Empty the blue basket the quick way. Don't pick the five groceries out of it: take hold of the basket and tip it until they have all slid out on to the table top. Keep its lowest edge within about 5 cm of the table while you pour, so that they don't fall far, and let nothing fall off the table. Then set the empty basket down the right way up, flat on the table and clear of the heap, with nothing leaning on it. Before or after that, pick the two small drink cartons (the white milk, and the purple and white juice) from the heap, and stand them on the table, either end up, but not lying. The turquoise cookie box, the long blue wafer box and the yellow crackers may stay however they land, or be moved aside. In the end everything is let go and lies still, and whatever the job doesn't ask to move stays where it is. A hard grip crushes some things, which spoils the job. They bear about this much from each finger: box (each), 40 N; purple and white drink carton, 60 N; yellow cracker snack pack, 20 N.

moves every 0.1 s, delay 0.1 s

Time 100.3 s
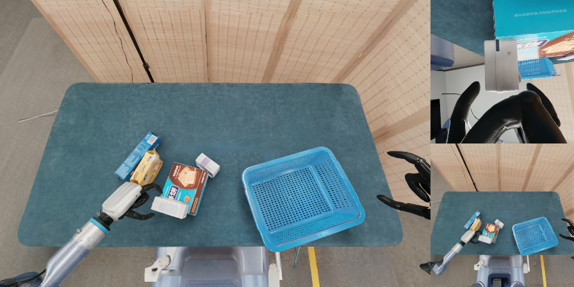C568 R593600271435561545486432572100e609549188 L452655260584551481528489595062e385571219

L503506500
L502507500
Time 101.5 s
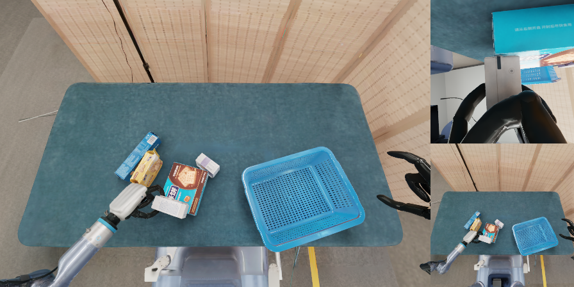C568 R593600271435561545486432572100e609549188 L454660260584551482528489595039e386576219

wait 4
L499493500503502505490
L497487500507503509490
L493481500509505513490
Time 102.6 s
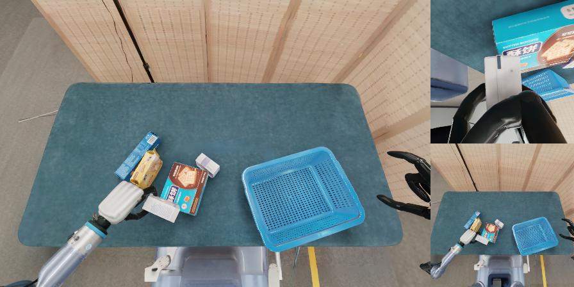C568 R593600271435561545486432572100e609549188 L447651260561578486544481588039e385565219

L474484499516509522490
L472492499516509522490
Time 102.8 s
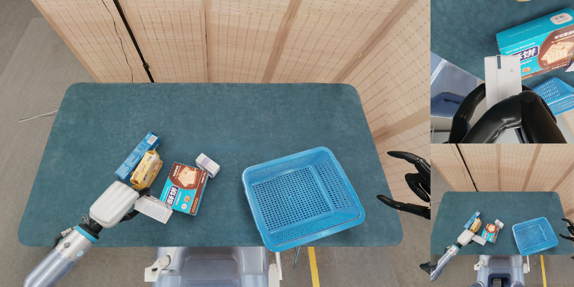C568 R593600271435561545486432572100e609549188 L442648259546588492553479582039e384560218

L470497499516508522490
L469502499516508522490
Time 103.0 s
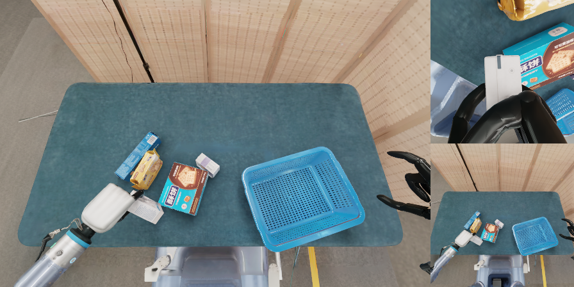C568 R593600271435561545486432572100e609549188 L436647259530595500562480576039e383558216

L468505499516509522490
L470509498516509522490
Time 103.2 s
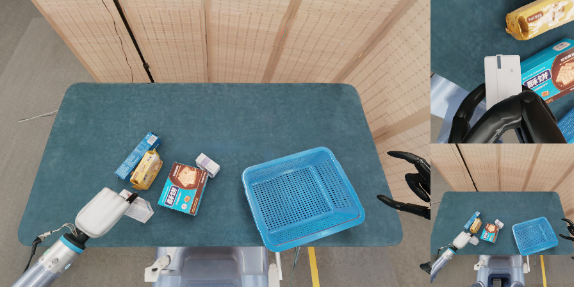C568 R593600271435561545486432572100e609549188 L429647259513599511570483569039e382559214

L471512498516509522490
L475514498514508519490
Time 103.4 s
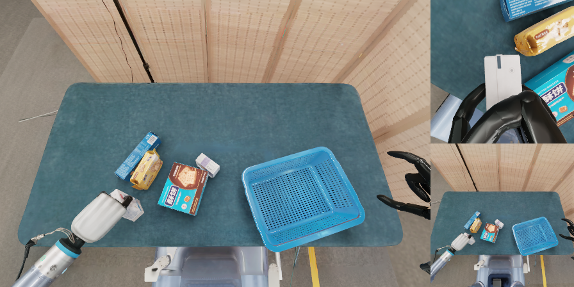C568 R593600271435561545486432572100e609549188 L423650259497598522577488562039e381562212

L478515498513507518490
L485515499510505514490
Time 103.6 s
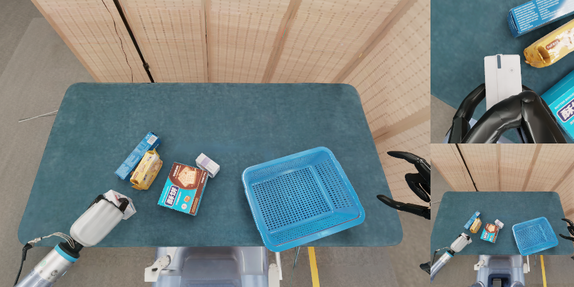C568 R593600271435561545486432572100e609549188 L417653259485593532582494556039e380567210

L489515499508504510490
L494511500505503506490
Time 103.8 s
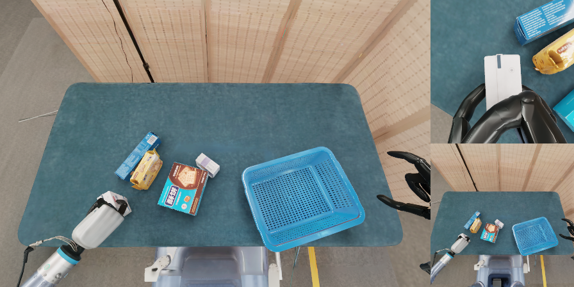C568 R593600271435561545486432572100e609549188 L414656258477589538585499553039e379571208

L497509501503501503490
L499506501
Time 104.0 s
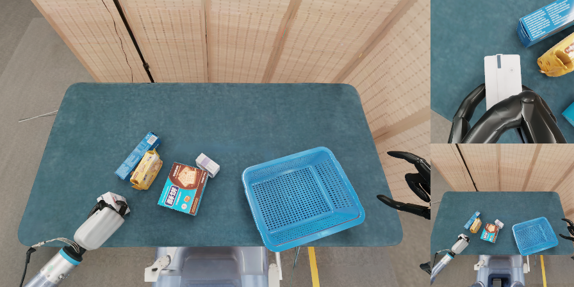C568 R593600271435561545486432572100e609549188 L413659258474587541586501552039e380574207

L500504501
hold
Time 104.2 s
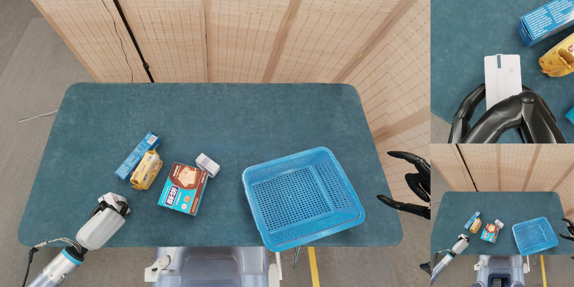C568 R593600271435561545486432572100e609549188 L413660258473587542586501551039e380576207

L501498502
L500498501
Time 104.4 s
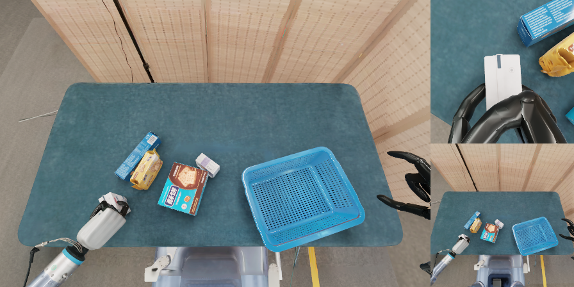C568 R593600271435561545486432572100e609549188 L413661258474587542586501551039e380576207

L500498501
hold
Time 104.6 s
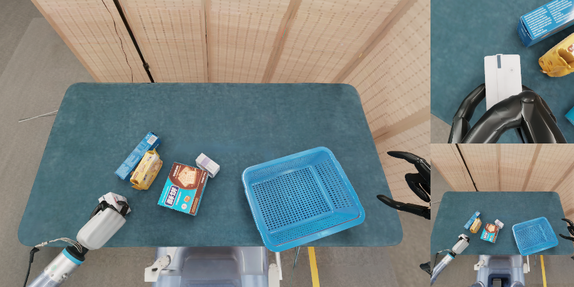C568 R593600271435561545486432572100e609549188 L413660258474587542586501552039e380576207

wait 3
L500501500
hold
L500501500500500500514
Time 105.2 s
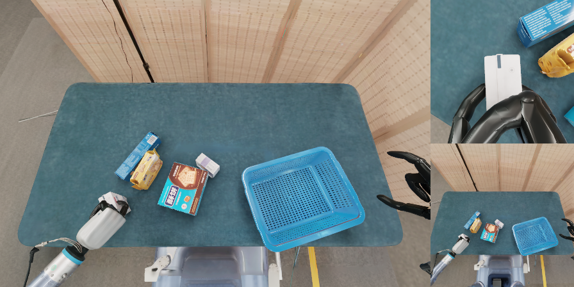C568 R593600271435561545486432572100e609549188 L413660258474587542586501552039e380576207

L500501500500500500508
L500499500500500500523
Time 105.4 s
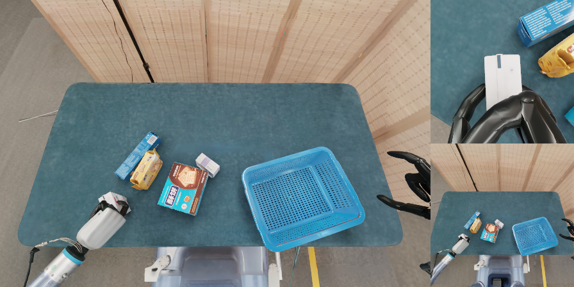C568 R593600271435561545486432572100e609549188 L413660258474587542586501552040e380576207

L501496499500500500520
L503488497500500500520
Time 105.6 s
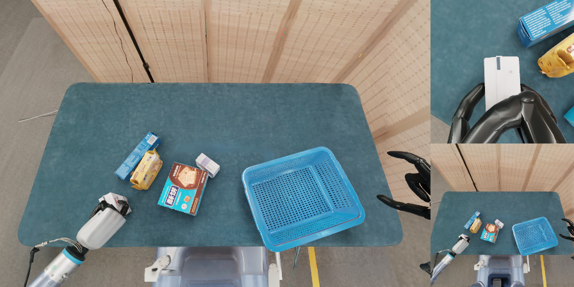C568 R593600271435561545486432572100e609549188 L413660258474587543585500552048e380576207

L504482495499500500513
L511480500495500497510
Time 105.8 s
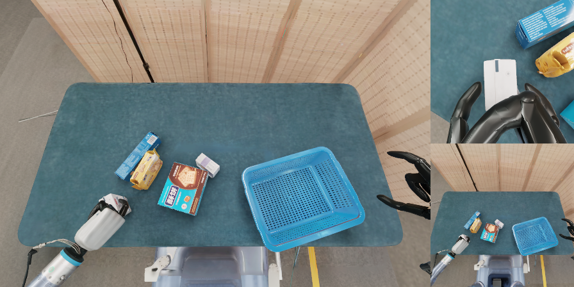C568 R593600271435561545486432572100e609549188 L414656258474586543585500552059e379573207

L517481505492499495506
L526486515488497492500
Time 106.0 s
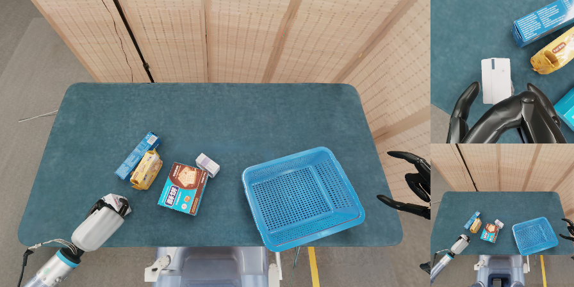C568 R593600271435561545486432572100e609549188 L417652258477589540585499553062e379568209

L532491522484496489500
L539497532481496486500
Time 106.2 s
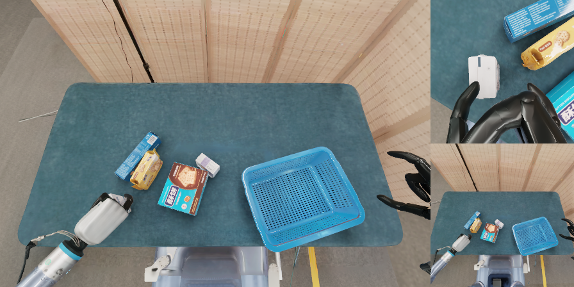C568 R593600271435561545486432572100e609549188 L422649262483594530583498555063e381562213

L543504538479495485500
L546507542479495485500
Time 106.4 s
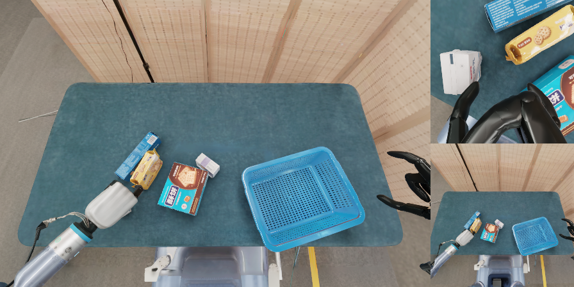C568 R593600271435561545486432572100e609549188 L431649269493599515580496559063e386556220

L546508542478495485500
L544508542479495486500
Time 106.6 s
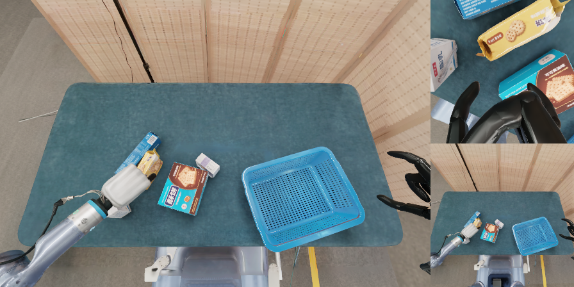C568 R593600271435561545486432572100e609549188 L440651277506600499577496564063e392553227

L544509541479495486500
L538509535481496487500
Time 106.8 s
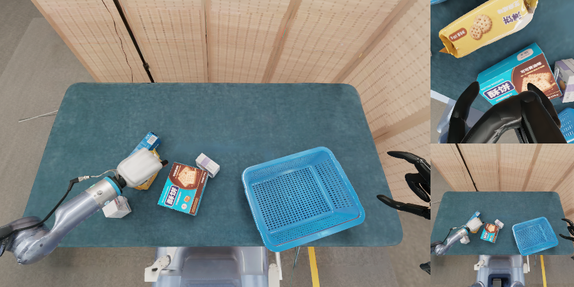C568 R593600271435561545486432572100e609549188 L450652286519597484573497568063e398552232

L533509532484497490500
L529510528486498492500
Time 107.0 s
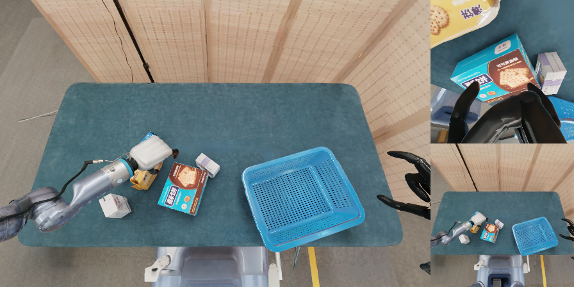C568 R593600271435561545486432572100e609549188 L458653293531591472570498571063e403554237

L529510526487498492500
L528513523488498493500
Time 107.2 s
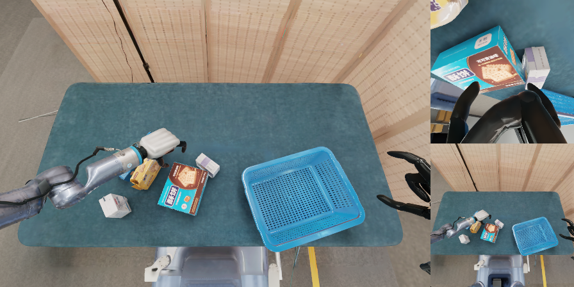C568 R593600271435561545486432572100e609549188 L465654299540584463568500573063e408557240

L528516521489499493500
L525517514491499495500
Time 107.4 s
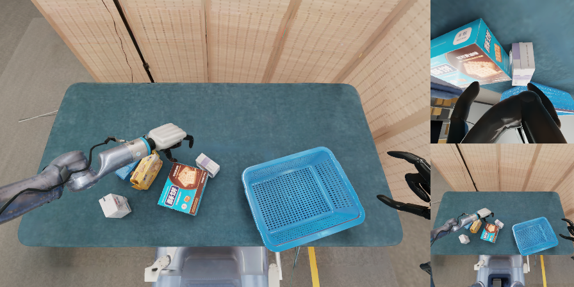C568 R593600271435561545486432572100e609549188 L471656304547576456566503575063e415562244

L520519509494500497500
L514517501497500499500
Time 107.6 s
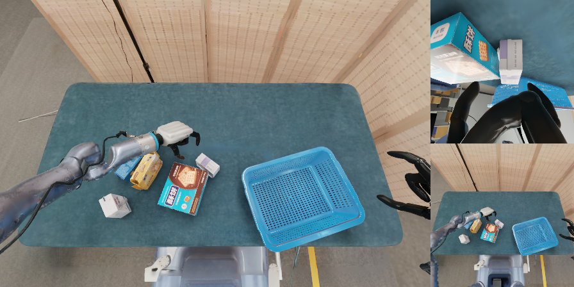C568 R593600271435561545486432572100e609549188 L476659306551571452565504576063e421567246

L509516496
L504509497
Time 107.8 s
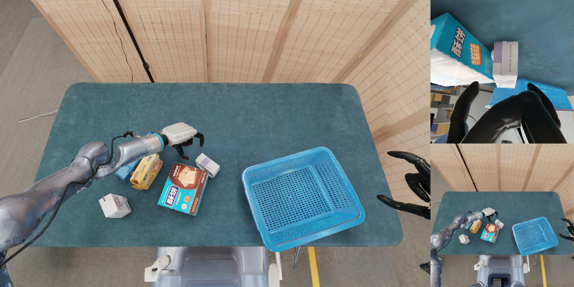C568 R593600271435561545486432572100e609549188 L479662306551571451566505575063e424571247

L500504499
L497502501
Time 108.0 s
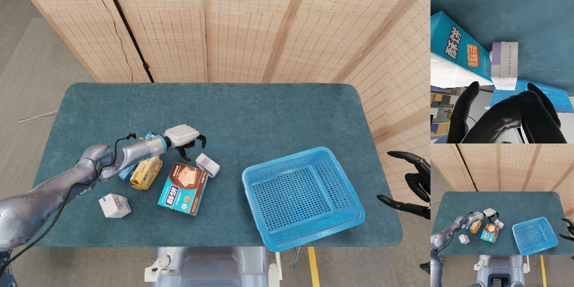C568 R593600271435561545486432572100e609549188 L480664305551571451566505575063e424572247

L498502501
L498502501
L498502501
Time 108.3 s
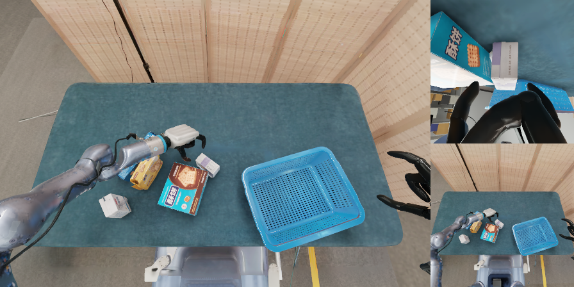C568 R593600271435561545486432572100e609549188 L480664306551571451566505575063e424572246

L499501501
hold
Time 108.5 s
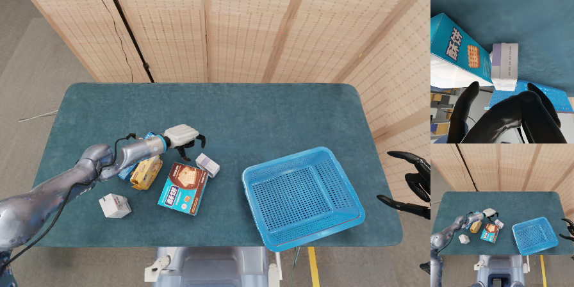C568 R593600271435561545486432572100e609549188 L480664306551571451566505575063e424572246

hold
hold
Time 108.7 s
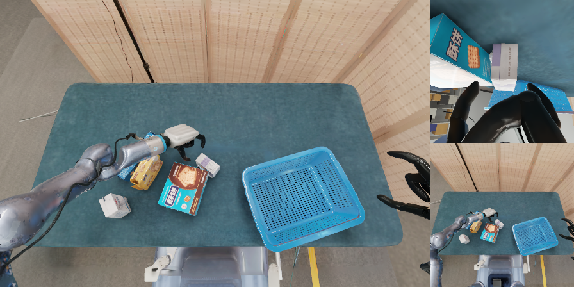C568 R593600271435561545486432572100e609549188 L480664306551571451566505575063e424572246

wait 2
L501502498500500500493
L503504497500500500493
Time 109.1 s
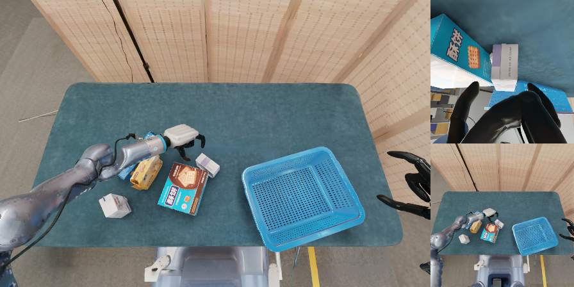C568 R593600271435561545486432572100e609549188 L480664306551571451566505575063e424572246

L505505496
L505505496
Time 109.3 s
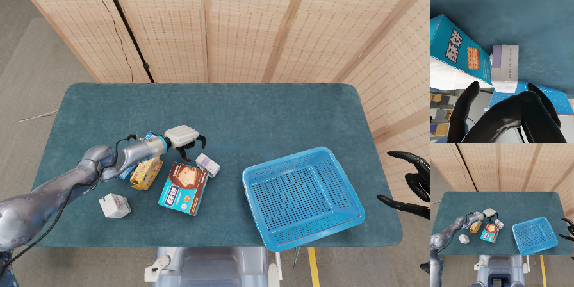C568 R593600271435561545486432572100e609549188 L480665305550571451566505575063e425572246

L504505496
L504505495
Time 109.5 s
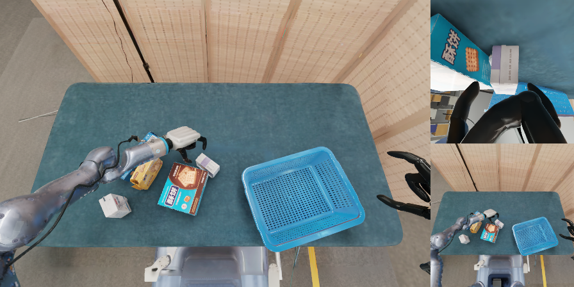C568 R593600271435561545486432572100e609549188 L481666305550571451566505575063e425573246

L504505495
L503503497
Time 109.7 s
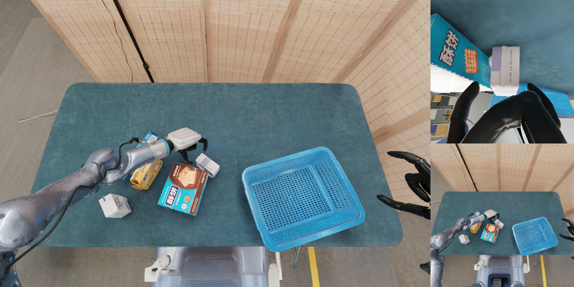C568 R593600271435561545486432572100e609549188 L482667304550571451566505575063e425573246

L504503497499500499491
L504503497499500499491
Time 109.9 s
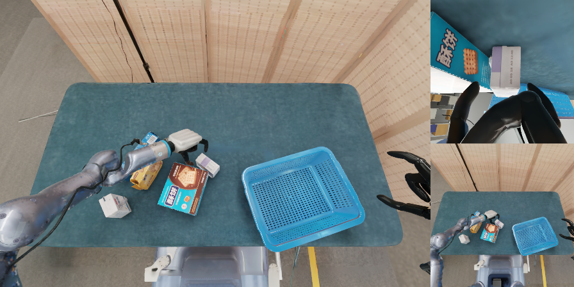C568 R593600271435561545486432572100e609549188 L483668303550571451566506575061e425574246

L505504496
L505504497
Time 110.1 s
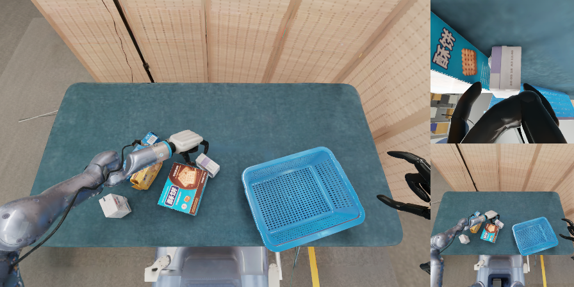C568 R593600271435561545486432572100e609549188 L483669302551570450566506575055e425575246

L505504496
L505504496
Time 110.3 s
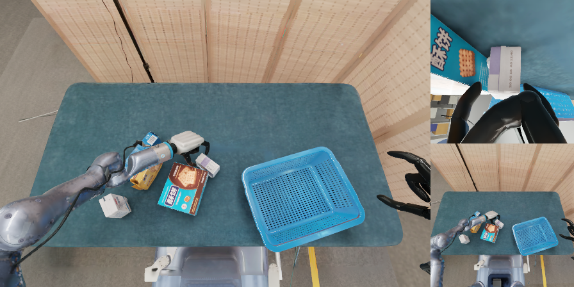C568 R593600271435561545486432572100e609549188 L484669302551570450566506575055e425575246

L504502497
L502501498500499500460
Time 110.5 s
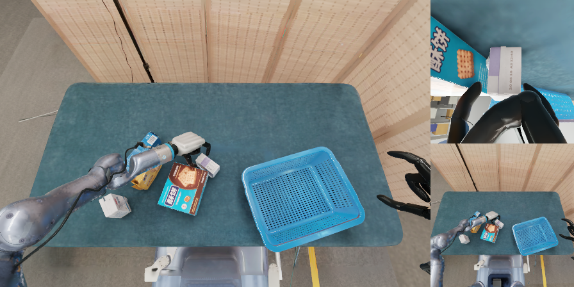C568 R593600271435561545486432572100e609549188 L485670301551570450566506575055e425576246

L500500500500499500460
L499499501500500499466
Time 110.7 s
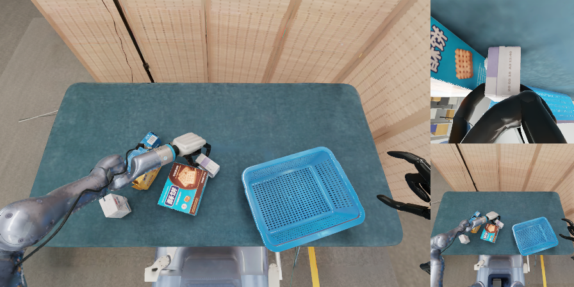C568 R593600271435561545486432572100e609549188 L486671301551571450566506575040e425576246

L499499501500500500466
L500499500500500500466
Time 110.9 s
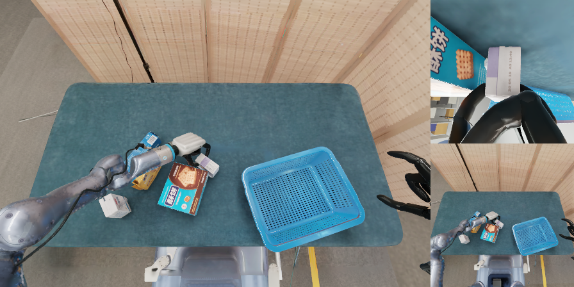C568 R593600271435561545486432572100e609549188 L485671301551570450566506575039e425576246

hold
hold
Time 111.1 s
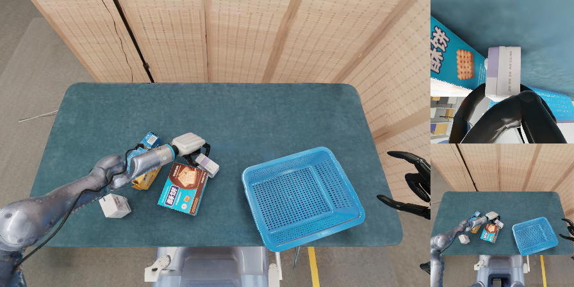C568 R593600271435561545486432572100e609549188 L485671301551570450565506575039e425576246

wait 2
L500493501504501503490
L500487502508502506490
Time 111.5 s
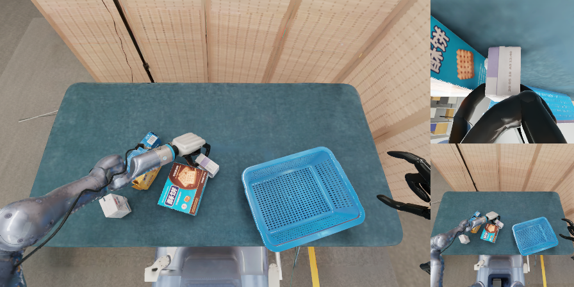C568 R593600271435561545486432572100e609549188 L485670301549572451566506575039e424575246

L499484503508501507490
L499483503509500507490
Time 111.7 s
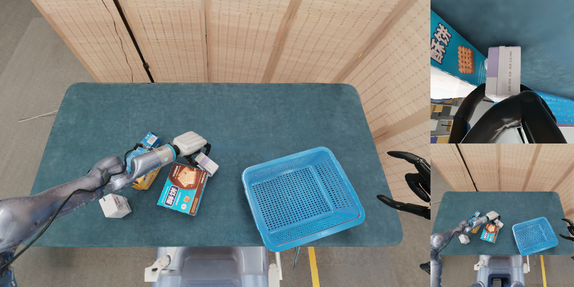C568 R593600271435561545486432572100e609549188 L485668301543578455568504573039e422572246

L499482504511501509490
L500480504511501510490
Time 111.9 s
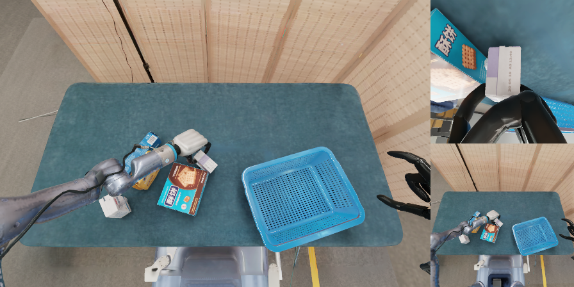C568 R593600271435561545486432572100e609549188 L484665302535586462570503572039e420568246

L500480506514502512490
L498482508517502514490
